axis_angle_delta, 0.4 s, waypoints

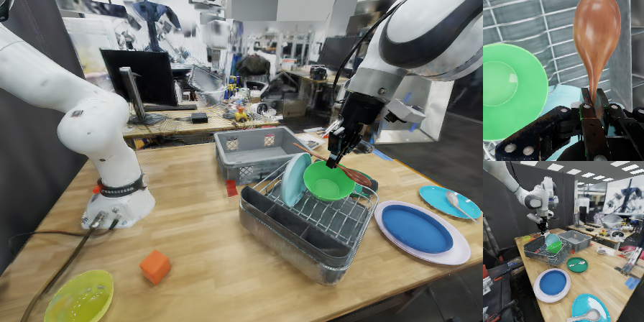R 522 230 263, -5 26 -96, -32 91 26, 9. Camera 187 577 536, 80 -24 -55, -27 -96 2

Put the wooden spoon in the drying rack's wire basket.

position: -2.2 6.1 -0.4; rotation: 0.20 -0.12 0.97 14.0; gripper: 0.0
